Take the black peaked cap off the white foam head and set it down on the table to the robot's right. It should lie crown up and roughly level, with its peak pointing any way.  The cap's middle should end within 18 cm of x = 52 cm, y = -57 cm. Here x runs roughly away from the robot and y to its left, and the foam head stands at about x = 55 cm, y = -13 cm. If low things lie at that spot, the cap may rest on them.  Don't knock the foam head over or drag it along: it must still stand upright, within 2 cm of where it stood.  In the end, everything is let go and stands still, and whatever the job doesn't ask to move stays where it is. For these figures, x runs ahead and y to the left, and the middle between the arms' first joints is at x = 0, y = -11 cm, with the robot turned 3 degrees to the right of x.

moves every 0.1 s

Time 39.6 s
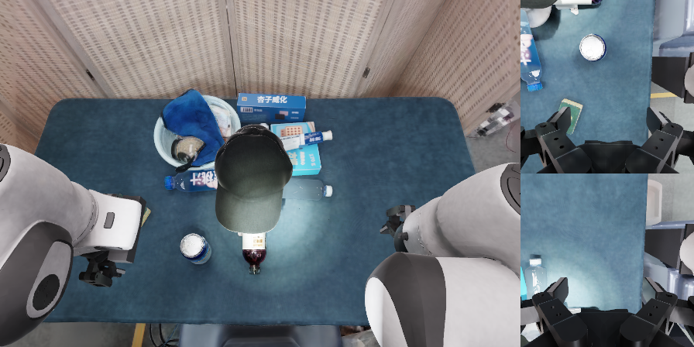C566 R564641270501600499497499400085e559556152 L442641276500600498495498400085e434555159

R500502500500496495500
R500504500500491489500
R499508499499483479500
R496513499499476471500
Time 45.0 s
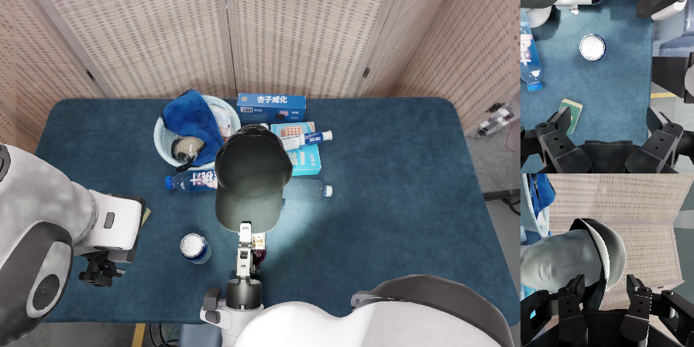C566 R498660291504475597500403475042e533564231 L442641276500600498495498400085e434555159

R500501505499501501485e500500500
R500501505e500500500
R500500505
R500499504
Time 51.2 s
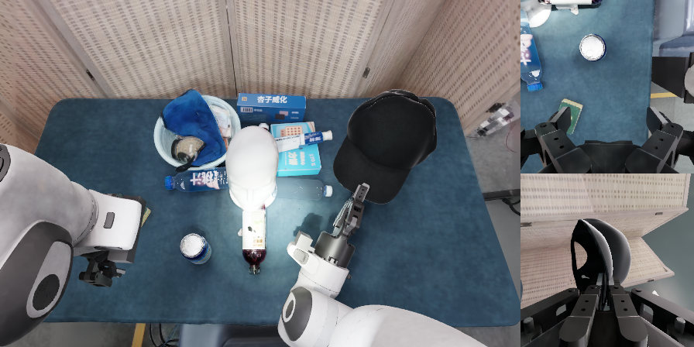C566 R560643307544469584491405470004e550552215 L442641276500600498495498400085e434555159

R570527499493517504496
R566533499493517504496
R559545499494515505496
R553557501493514505496
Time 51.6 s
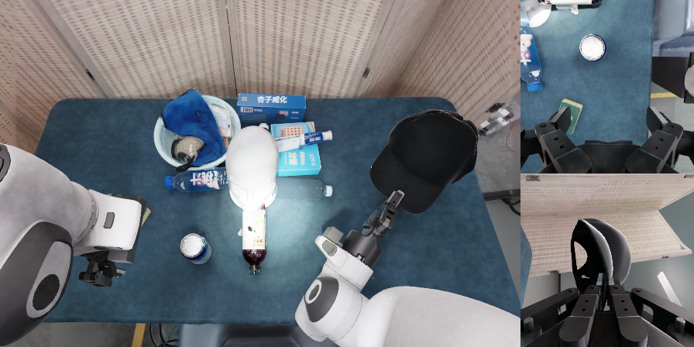C566 R583652305560478576490403480004e555553220 L442641276500600498495498400085e434555159

R543569502493510505496
R535577504493506506496e510542574
R526577504494503505496e507546571
R518572503495502504496
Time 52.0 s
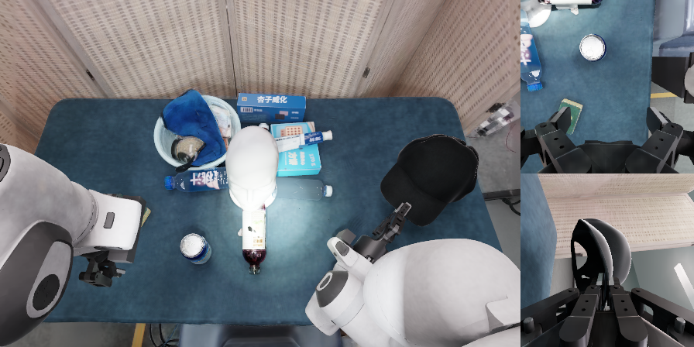C566 R594671304566488574495401489004e558561235 L442641276500600498495498400085e434555159

R509562503496501502496
R503552503497501502496
R499540504
R498531504
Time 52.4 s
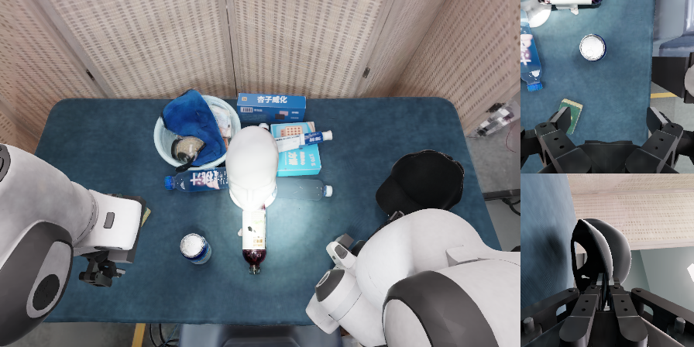C566 R596686303567494574498400494004e560570247 L442641276500600498495498400085e434555159

R498519504
R499511503
R499506503
R499503503
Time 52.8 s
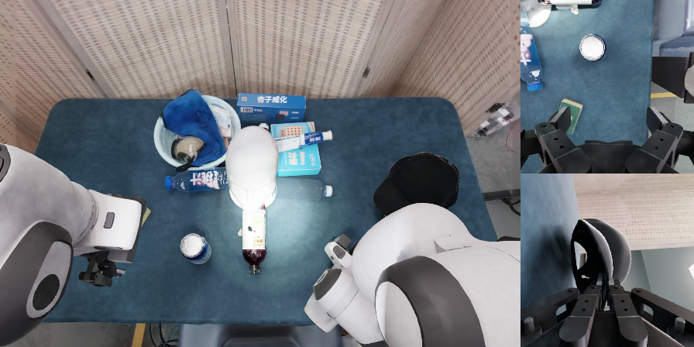C566 R596689304568495574498400494004e560574250 L442641276500600498495498400085e434555159

R499502503
R499502502
R499503501
R499504500
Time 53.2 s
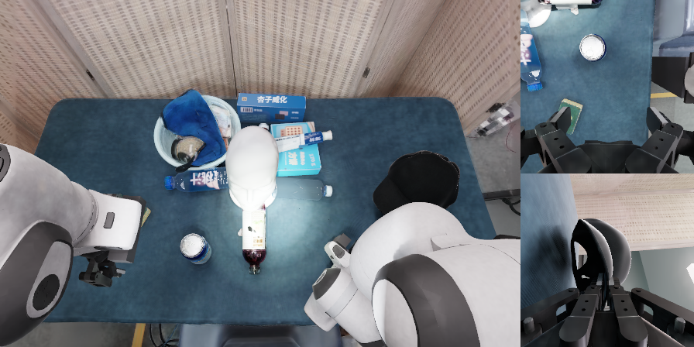C566 R596689304567493574498400493004e559575251 L442641276500600498495498400085e434555159

R500504500
hold
hold
R501498499
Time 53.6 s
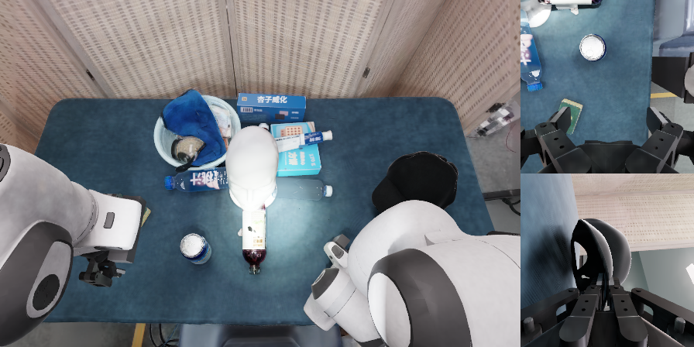C566 R596691305567493574497400492004e559576252 L442641276500600498495498400085e434555159

R501497499
R500497499
R500497499
R501500499496500504514
R501502499492500507514
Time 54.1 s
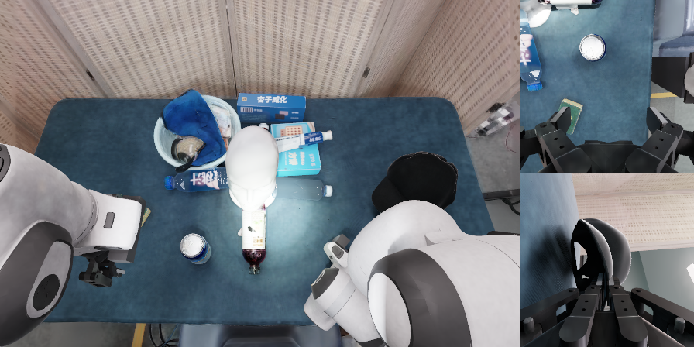C566 R596691305567494574499400494010e559575251 L442641276500600498495498400085e434555159

R502506500485500513531
R503505501479500518520
R505503502475499520533
R507499501474498521522
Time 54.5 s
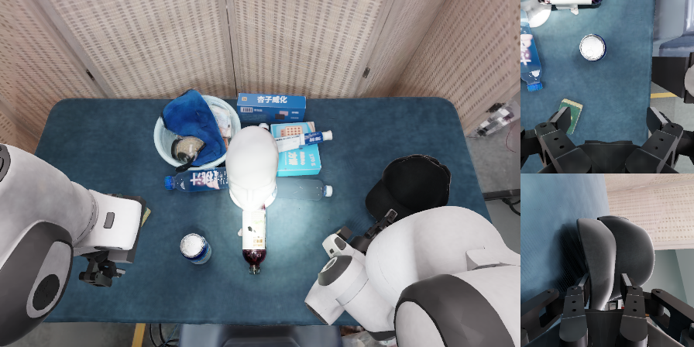C566 R596698306568521571518402512041e562567243 L442641276500600498495498400085e434555159

R508497499475497520534
R508498499475496520523
R507500500476496519533
R506502503477496518524
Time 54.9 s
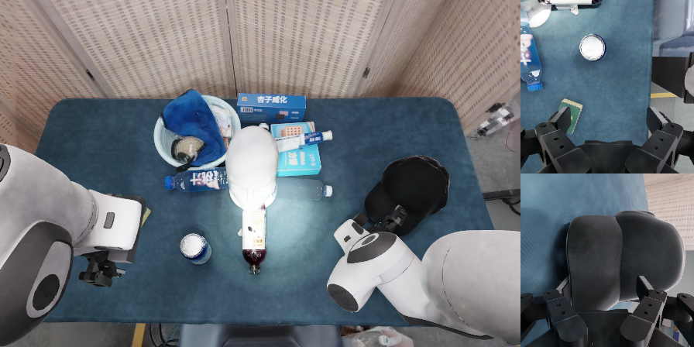C566 R598699307559552561540415534077e567557230 L442641276500600498495498400085e434555159

R501503500482495514514
R496504494486496510500
R486503483491496505500
R478502474494497502500
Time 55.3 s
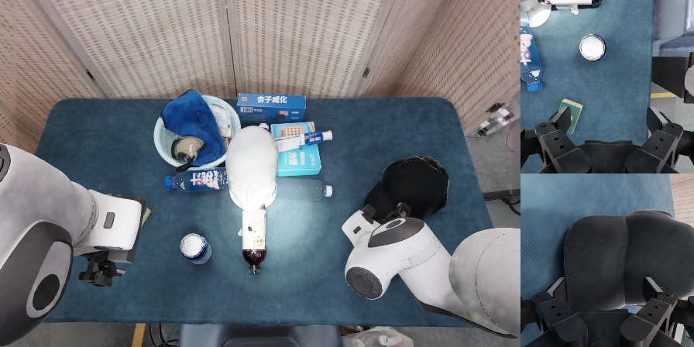C566 R597701306552565555548424544085e569556227 L442641276500600498495498400085e434555159

R473498467496497501500
R469494463497497500500
R471482464
R475471467
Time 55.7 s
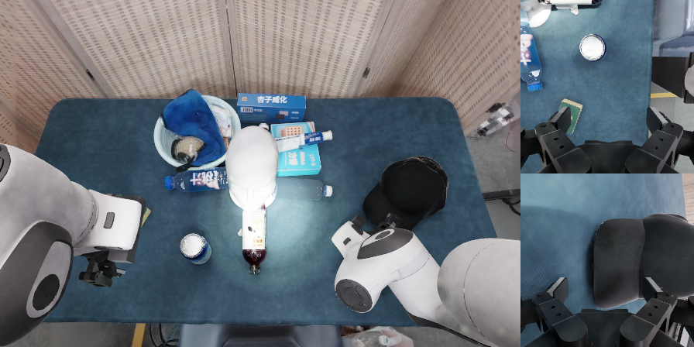C566 R590702299550568554549427547085e567554223 L442641276500600498495498400085e434555159

R481457472
R486447476
R490445480500498498500
R493448483500497498500
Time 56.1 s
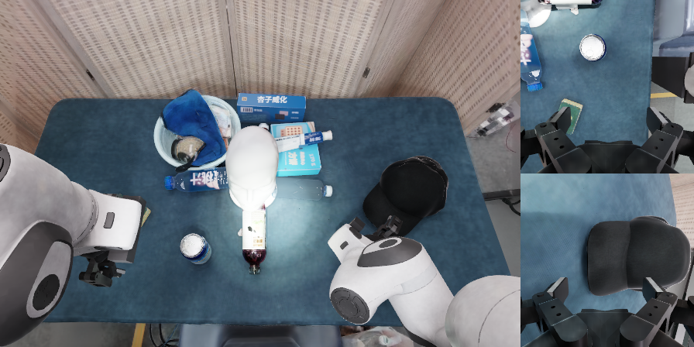C566 R586693295551568554550426546085e563550211 L442641276500600498495498400085e434555159

R495460485500497498500
R497471485499497499500
R498484486498498499500
R499492487497498499500
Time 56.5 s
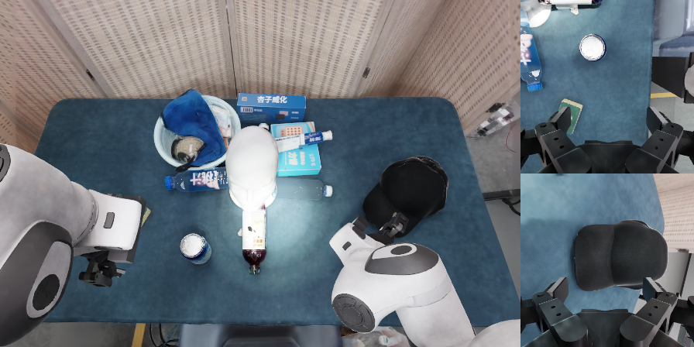C566 R585682295551566556549425545085e560547199 L442641276500600498495498400085e434555159

R500497488497498499500
R500499489497498499500
R500499489497498500500
R500499489497498500500
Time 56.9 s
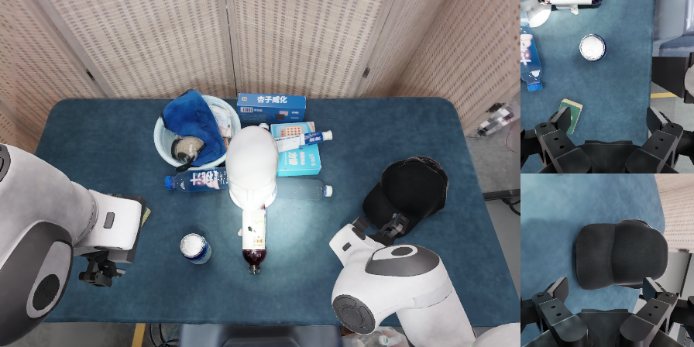C566 R584683294550567555548425546085e560547198 L442641276500600498495498400085e434555159

R501498491
R501496493
R501496496
R500497499
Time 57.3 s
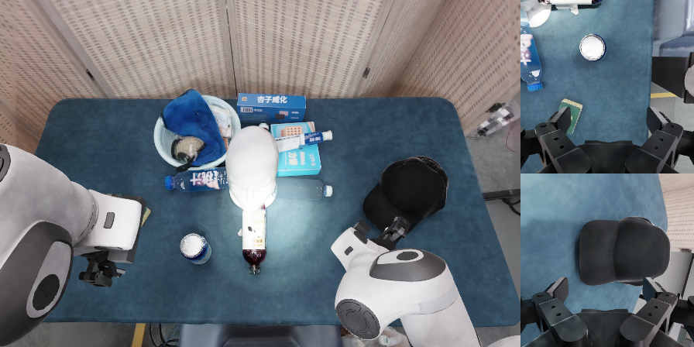C566 R585682292550567554548426548085e559547195 L442641276500600498495498400085e434555159

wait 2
R499502501
R499502501
R499502501
R499502501
R499502501
R500502501
R500502501
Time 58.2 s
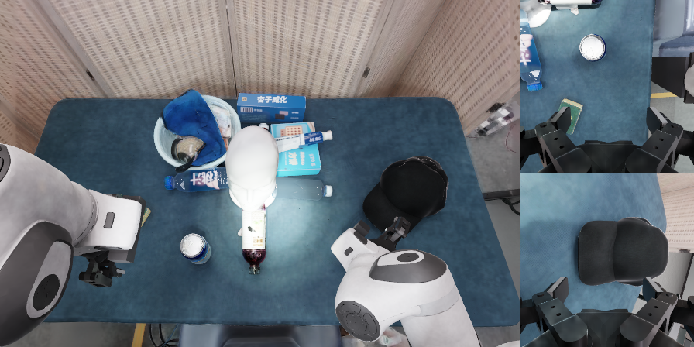C566 R585681292550567555548426547085e559547194 L442641276500600498495498400085e434555159

R500502501
R500502501
R500502501
R500502501
R500502501
R500502501
R500502501
R500502501
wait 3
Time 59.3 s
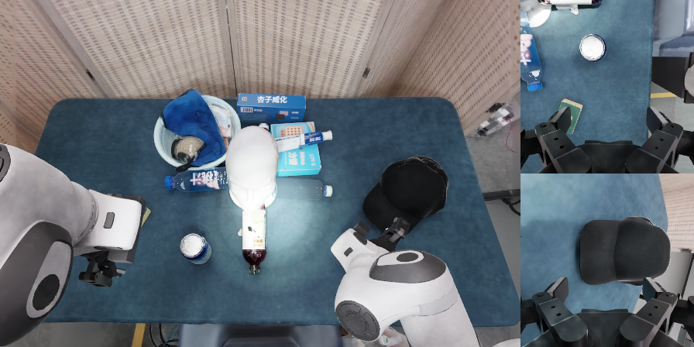C566 R585682291550568554548426548085e559547195 L442641276500600498495498400085e434555159

done
